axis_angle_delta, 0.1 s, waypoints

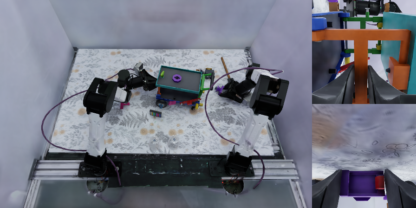R 421 -346 11, 15 33 -93, -89 45 2, 50. L 417 23 118, 31 -95 0, 0 0 100, 14. Camera -194 36 937, 50 1 -86, 0 -100 -1

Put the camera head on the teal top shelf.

right position: 0.0 0.1 3.8; rotation: -0.88 -0.47 0.02 0.4; gripper: 0.9
left position: 0.0 0.0 0.0; rotation: 0.14 0.99 0.09 0.5; gripper: 0.0
